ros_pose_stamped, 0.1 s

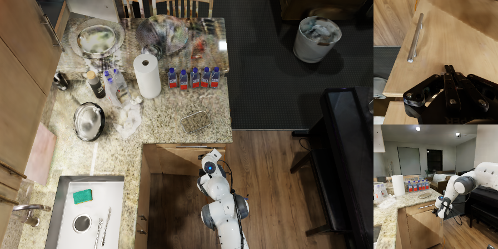R 778 82 -206, 53 -5 -85, 6 100 -2, 0. Camera 105 257 1585, 46 -2 -89, -4 -100 1
pose: {position: {x: 0.7776, y: 0.0818, z: -0.2060}, orientation: {x: 0.025, y: 0.960, z: -0.020, w: 0.277}}
gripper: {position: 0.0000}

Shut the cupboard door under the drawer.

pose: {position: {x: 0.7937, y: 0.0920, z: -0.2091}, orientation: {x: 0.004, y: 0.956, z: -0.001, w: 0.292}}
gripper: {position: 0.0003}
